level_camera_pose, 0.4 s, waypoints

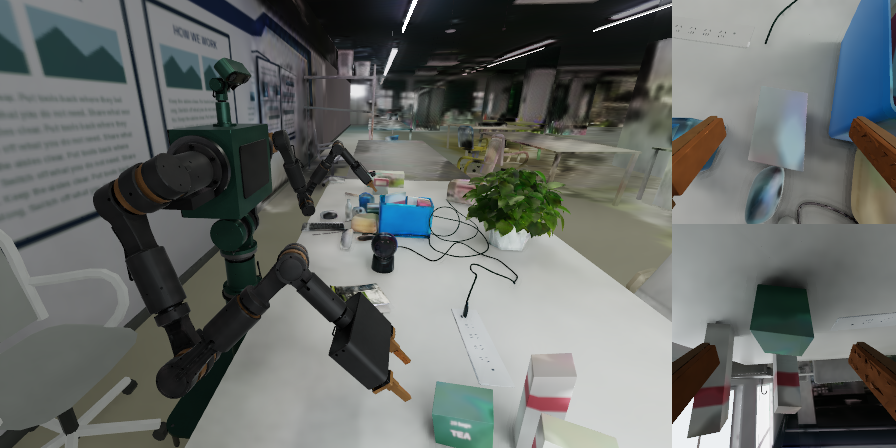R 120 451 453, 70 71 -11, 20 -5 98, 72. L 191 395 1625, 65 76 7, 8 2 -100, 72. Camera 567, 0 34 94, 100 0 0
R530613363570571489520495598072 L548599656565576507508502400072

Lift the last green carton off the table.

L539618658564576508506506400072
